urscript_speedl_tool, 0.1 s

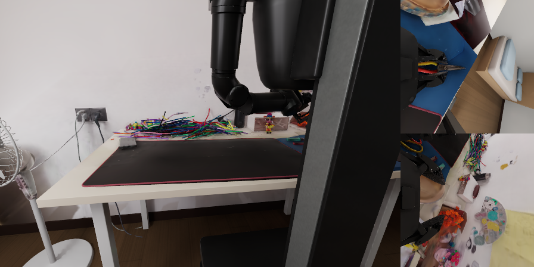R 710 53 883, -38 59 71, 86 -4 50, 92. L 552 268 627, 52 70 -48, -72 6 -69, 25. Camera 291, 0 29 96, 100 0 0

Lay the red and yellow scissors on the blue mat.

speedl(in_tool([0.000, 0.000, 0.000, 0.00, 0.00, 0.00]), a=5) # right
rq_move(0) # right
speedl(in_tool([-0.004, -0.006, -0.003, 0.02, -0.02, 0.02]), a=5) # left
rq_move(134) # left
